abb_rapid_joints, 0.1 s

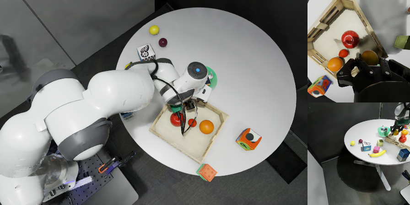R joints -8 39 -1 -102 1 142 11, 648 -99 85, 0 1 -100, 34 94 1, 56. Camera 340 -255 1063, 18 24 -95, 78 -63 -1
MoveAbsJ [-8.3,39.4,-0.7,-102.3,1.0,141.7,10.9], vmax, fine, tool0;
g_MoveTo 56.4;

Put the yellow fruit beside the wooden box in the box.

MoveAbsJ [-11.6,46.0,1.2,-95.5,-1.9,141.5,-1.4], vmax, fine, tool0;
g_MoveTo 16.0;
